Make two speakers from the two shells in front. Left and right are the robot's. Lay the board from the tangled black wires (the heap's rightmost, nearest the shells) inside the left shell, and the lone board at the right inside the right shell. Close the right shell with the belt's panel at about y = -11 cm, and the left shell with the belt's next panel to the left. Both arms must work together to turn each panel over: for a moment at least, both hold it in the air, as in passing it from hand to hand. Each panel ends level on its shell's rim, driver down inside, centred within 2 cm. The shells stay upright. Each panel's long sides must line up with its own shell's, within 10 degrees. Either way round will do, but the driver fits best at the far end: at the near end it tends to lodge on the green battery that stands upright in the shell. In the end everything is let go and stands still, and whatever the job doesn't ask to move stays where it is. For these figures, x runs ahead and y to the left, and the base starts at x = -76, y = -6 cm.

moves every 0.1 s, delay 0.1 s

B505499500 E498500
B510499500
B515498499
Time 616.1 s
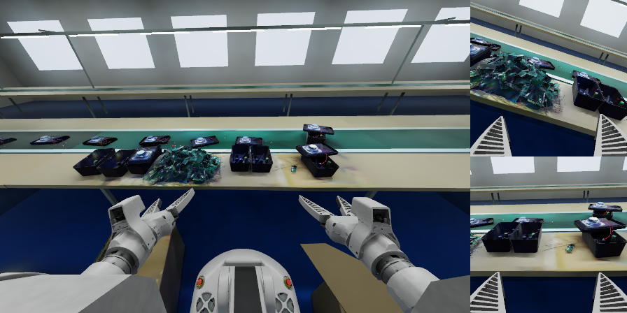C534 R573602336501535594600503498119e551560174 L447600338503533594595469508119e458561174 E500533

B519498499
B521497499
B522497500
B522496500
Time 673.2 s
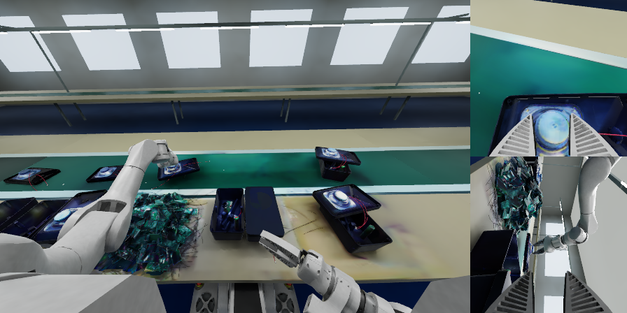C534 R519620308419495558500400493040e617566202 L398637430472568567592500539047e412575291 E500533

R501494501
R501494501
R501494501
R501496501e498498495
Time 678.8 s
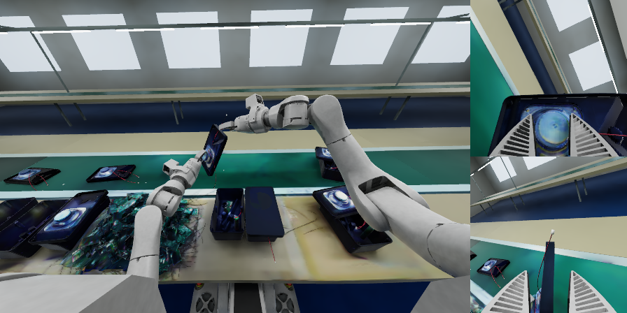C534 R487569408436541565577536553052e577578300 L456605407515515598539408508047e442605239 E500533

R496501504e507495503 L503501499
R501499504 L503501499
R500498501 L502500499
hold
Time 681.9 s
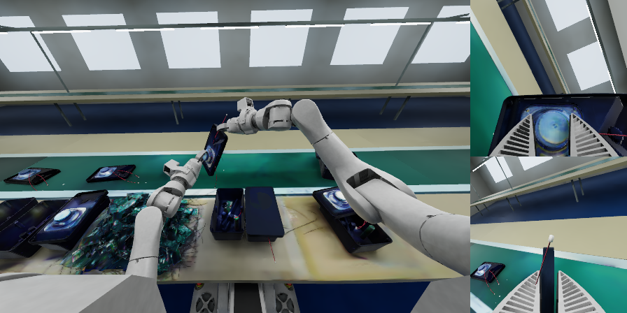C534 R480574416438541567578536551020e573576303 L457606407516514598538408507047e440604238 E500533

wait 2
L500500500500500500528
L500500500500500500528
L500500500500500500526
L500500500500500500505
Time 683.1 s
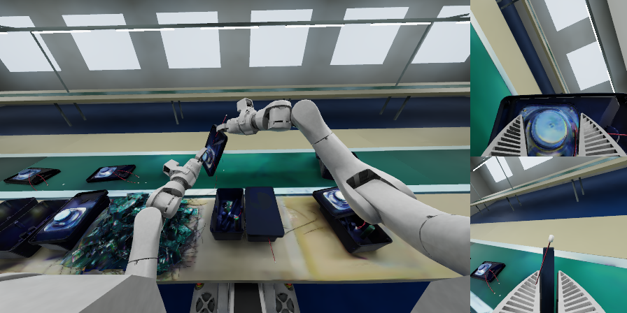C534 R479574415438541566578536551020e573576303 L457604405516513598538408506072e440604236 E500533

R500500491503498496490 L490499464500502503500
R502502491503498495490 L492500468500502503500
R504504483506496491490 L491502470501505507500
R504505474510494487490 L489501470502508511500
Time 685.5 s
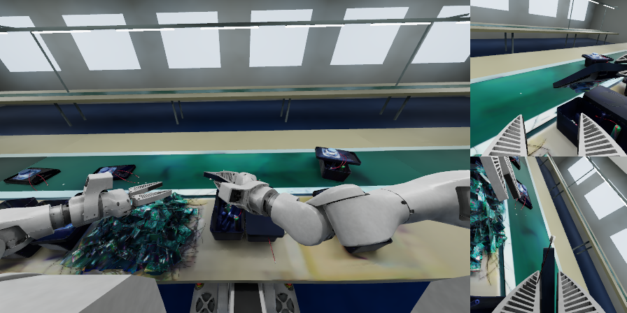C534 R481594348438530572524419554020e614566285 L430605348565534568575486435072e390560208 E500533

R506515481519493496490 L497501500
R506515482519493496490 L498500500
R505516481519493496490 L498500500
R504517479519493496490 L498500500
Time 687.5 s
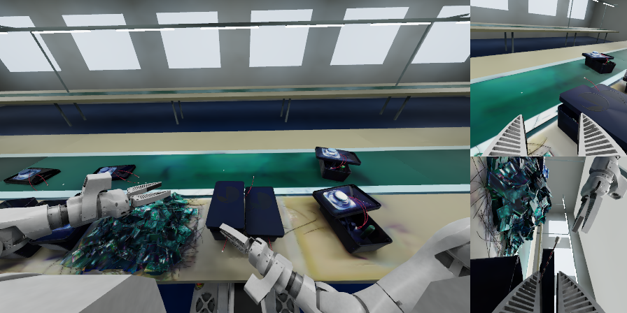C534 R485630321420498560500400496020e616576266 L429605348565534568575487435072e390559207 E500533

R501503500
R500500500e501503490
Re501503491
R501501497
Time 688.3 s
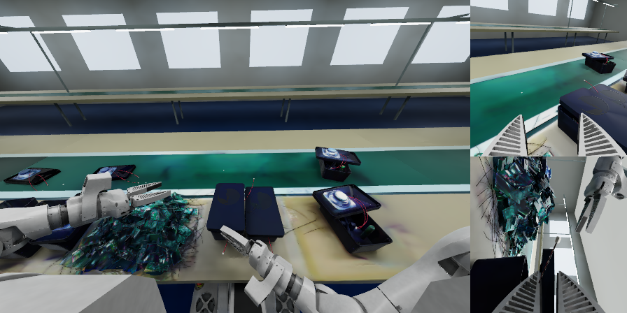C534 R486632321420498560500400495020e616578264 L429605348565534568575487435072e390559207 E500533

hold
R502502499501498500490
R504506499501497500490
R503509500501497500490
R502509502
R501508503e499505491
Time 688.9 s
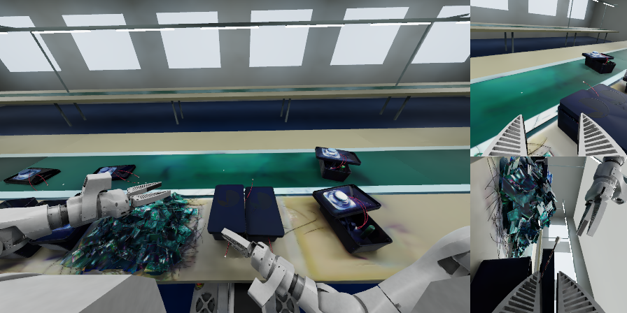C534 R487635320418497557500400494020e616578263 L429605348565534568575487435072e390559207 E500533

R501507503500499500490e499506488
R502511497
R502511498
R500507501
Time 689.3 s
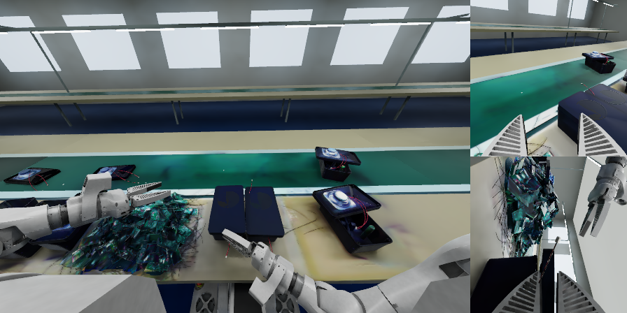C534 R487638321417497556500400494020e615579261 L429605348565534568575487435072e390559207 E500533

R499505502
R499503502e498504493
R500501502e499503493
R501503498
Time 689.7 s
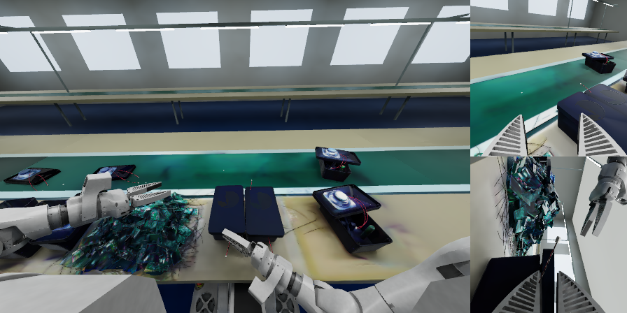C534 R487639321417496556500400493020e614581260 L429605348565534568575487435072e390559207 E500533

R501502499
hold
hold
R500501501500501500523
R500501501500501500523
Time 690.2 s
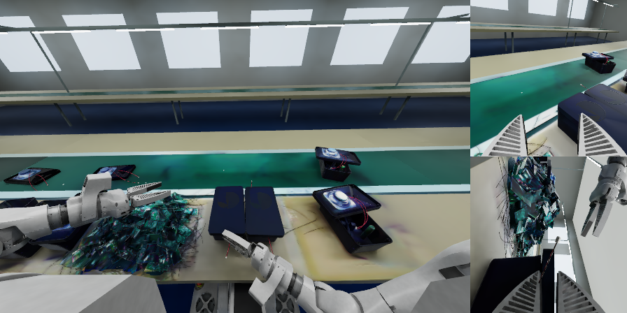C534 R487639321417496556500400494021e615581259 L429605348565534568575487435073e390559207 E500533

R500501500500500500521
hold
hold
hold
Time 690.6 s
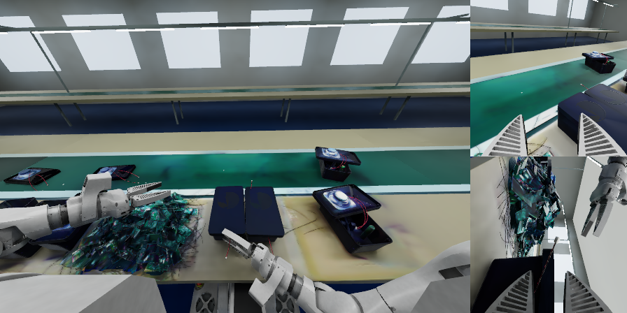C534 R487640321418496556500400493041e614581259 L429605348565534568575487435073e390559207 E500533

hold
R500500497
R501500493
R502500483
R502500474
R505486476e512492478
R507471481e519483478
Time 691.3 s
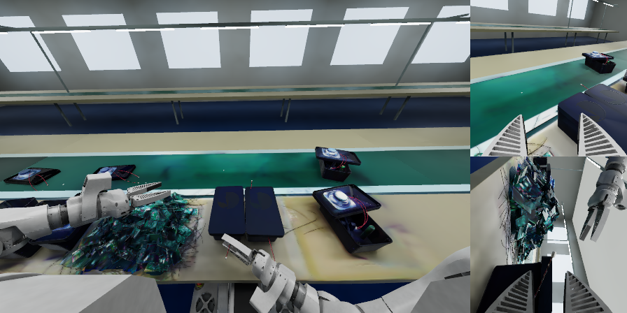C534 R487638315417496556501400493041e616580256 L429605348565534568575487435073e390559207 E500533

R512459487
R513451492
R511459500
R508472502
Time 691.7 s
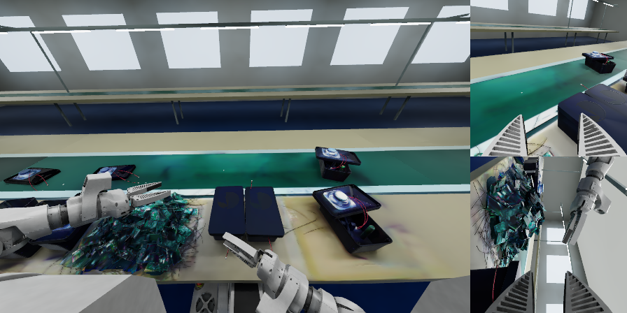C534 R490622309417496556501400494041e624571250 L429605348565534568575487435073e390559207 E500533

R505487502
R503495502
hold
hold
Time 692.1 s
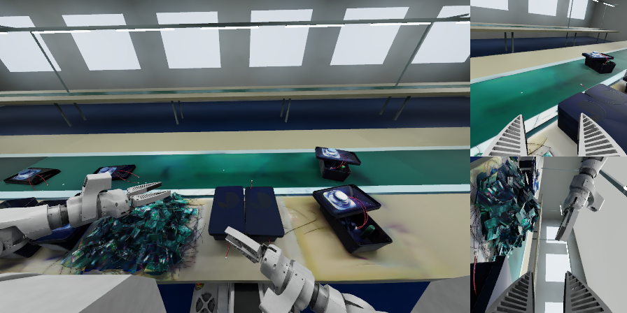C534 R491617310418496556501400494041e626567249 L429605348565534568575487435073e390559207 E500533

hold
hold
hold
hold
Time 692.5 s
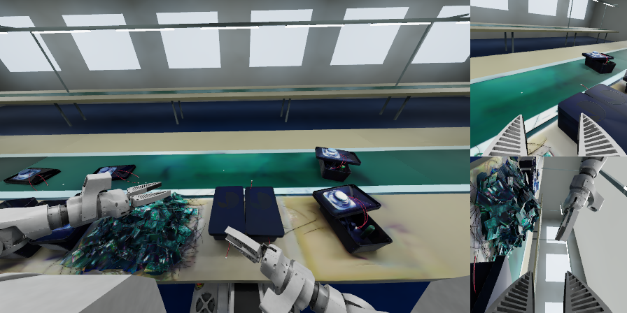C534 R491617310418496556500400494041e626567249 L429605348565534568575487435073e390559207 E500533

hold
hold
hold
hold
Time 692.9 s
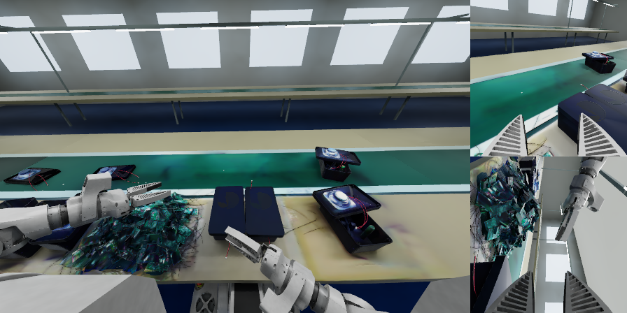C534 R491617310417496556500400494041e627567249 L429605348565534568575487435073e390559207 E500533

hold
hold
hold
hold
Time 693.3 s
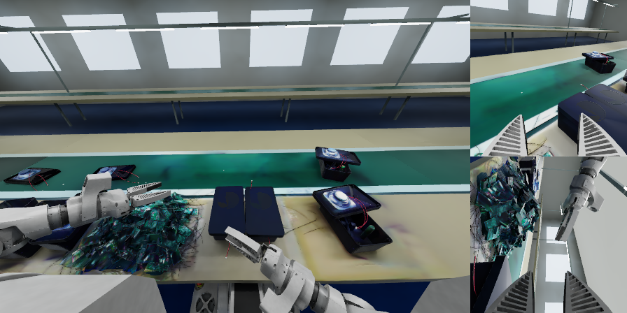C534 R491617310417496556500400494041e627567249 L429605348565534568575487435073e390559207 E500533

done
